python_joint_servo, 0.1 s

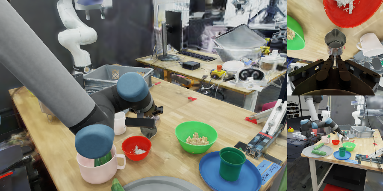R joints -213 -65 126 -168 -48 114, 600 -30 126, 54 45 -71, -64 77 0, 5. Camera 180 -547 521, 55 72 -42, 77 -63 -5
arm.servo_j([-3.714, -1.129, 2.191, -2.925, -0.835, 1.984])
arm.gripper.move(0.005)

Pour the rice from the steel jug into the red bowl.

arm.servo_j([-3.711, -1.080, 2.199, -2.977, -0.835, 1.988])
arm.gripper.move(0.000)
